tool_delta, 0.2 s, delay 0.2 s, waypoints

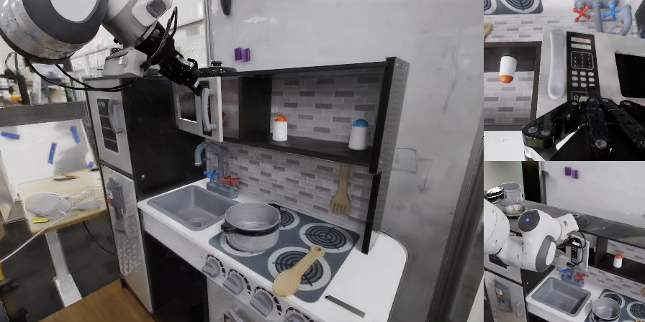R -106 -2 599, 51 64 58, -74 -2 67, 0. Camera 327, 0 29 96, 100 1 0

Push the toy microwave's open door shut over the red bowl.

R475492537500501497501
